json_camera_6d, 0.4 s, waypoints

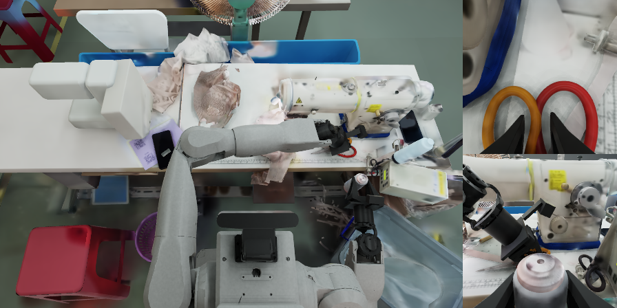R 435 92 931, 10 -91 40, 99 8 -6, 42. L 453 -33 1101, 65 19 73, 13 92 -36, 23. Camera 1002, -1 -42 -91
{"right": {"position": [0.435, 0.092, 0.931], "rotation": [-0.024, -0.404, -0.914, 0.995, 0.080, -0.061], "gripper": 0.042}, "left": {"position": [0.453, -0.033, 1.101], "rotation": [0.748, -0.332, -0.574, 0.132, 0.923, -0.362], "gripper": 0.023}}

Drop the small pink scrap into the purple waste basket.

{"right": {"position": [0.436, 0.091, 0.931], "rotation": [-0.016, -0.405, -0.914, 0.995, 0.085, -0.055], "gripper": 0.027}, "left": {"position": [0.428, -0.042, 1.076], "rotation": [0.759, -0.335, -0.558, 0.146, 0.923, -0.355], "gripper": 0.031}}
